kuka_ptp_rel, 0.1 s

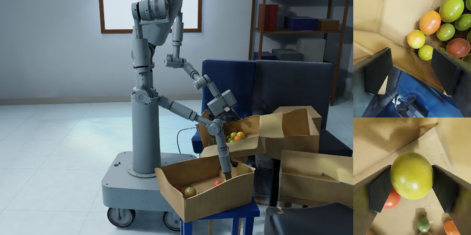R joints 121 -77 -85 -59 14 55 -16, 471 -461 110, 24 -5 -97, 5 -100 6, 53. L joints -110 -104 155 -71 40 74 -1, 496 25 253, 53 6 -85, -80 -30 -52, 59. Base. Head -24 71. Camera 389 -2062 1027, -10 93 -34, 99 11 0

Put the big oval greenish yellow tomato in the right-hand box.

R: PTP_REL {A1 1.11, A2 -0.04, A3 -0.01, A4 2.84, A5 0.20, A6 -1.89, A7 -0.59}
R: GRIP(50.8)
L: PTP_REL {A1 -0.25, A2 -0.39, A3 -0.32, A4 1.98, A5 -0.10, A6 -1.21, A7 0.18}
L: GRIP(57.5)
